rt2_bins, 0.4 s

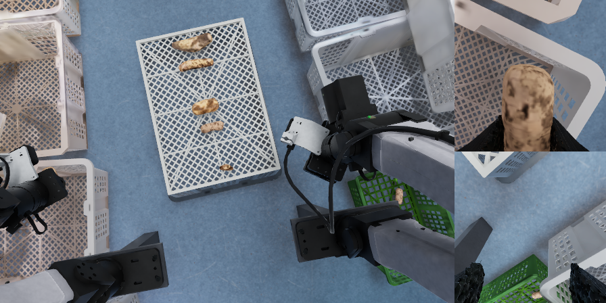R 154 -227 253, -2 -2 -100, 82 -57 -1, 63. L 191 369 215, 20 10 -97, 32 -95 -3, 31. Camera 143 -17 862, 9 -2 -100, -17 -98 1

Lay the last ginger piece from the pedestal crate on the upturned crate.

0 125 98 124 134 122 108 82 144 103 134 128 129 90 255
